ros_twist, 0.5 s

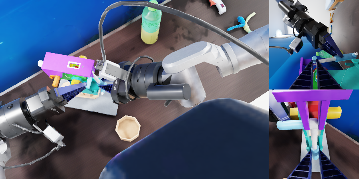R 396 -38 140, 55 58 -60, 73 -69 1, 18. L 386 12 216, -14 -99 3, -2 -2 -100, 10. Camera 136 6 878, 25 -15 -96, -52 -85 0

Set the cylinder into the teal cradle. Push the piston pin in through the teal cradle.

right_twist: {linear: {x: 0.003, y: 0.001, z: 0.000}, angular: {x: 0.00, y: 0.00, z: 0.00}}
right_gripper: {position: 0.000}
left_twist: {linear: {x: 0.003, y: -0.003, z: 0.000}, angular: {x: 0.00, y: 0.00, z: 0.00}}
left_gripper: {position: 0.000}
